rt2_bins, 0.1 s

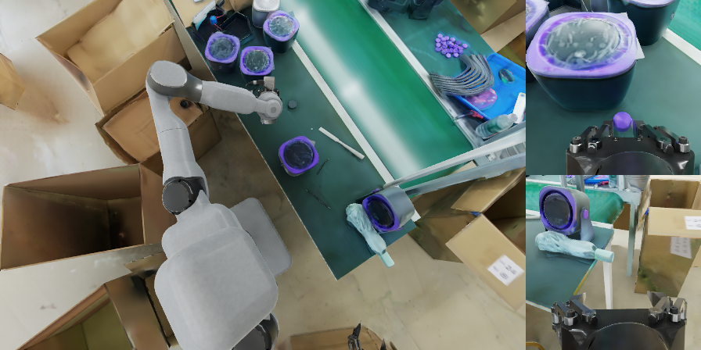R 291 -445 161, 74 31 -60, 38 -92 -1, 88. L 481 550 30, 35 58 -74, 86 -51 1, 25. Camera 134 -4 1133, 11 19 -97, 87 -50 0

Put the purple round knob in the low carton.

0 128 128 128 128 128 128 0 113 132 135 130 126 119 255
